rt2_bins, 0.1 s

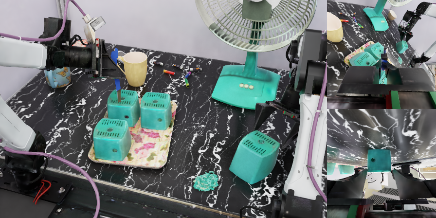R 296 -244 74, -41 21 -89, -49 -87 2, 86. L 305 184 181, 59 -76 -28, -58 -64 51, 11. Camera -475 -183 714, 76 23 -61, 30 -95 0

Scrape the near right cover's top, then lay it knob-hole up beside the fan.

0 127 128 126 128 128 128 0 128 128 128 128 128 128 255
